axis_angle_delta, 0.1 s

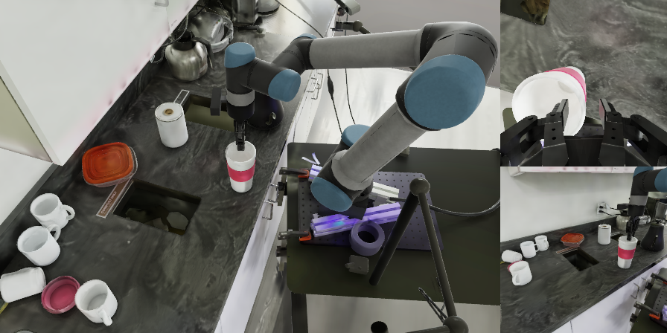R 338 63 161, -2 7 -100, 30 -95 -7, 38. Camera 62 809 1018, 20 -60 -78, -95 -32 0

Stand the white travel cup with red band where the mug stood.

position: 0.1 0.1 -0.4; rotation: 0.08 -0.73 -0.68 0.1; gripper: 3.8
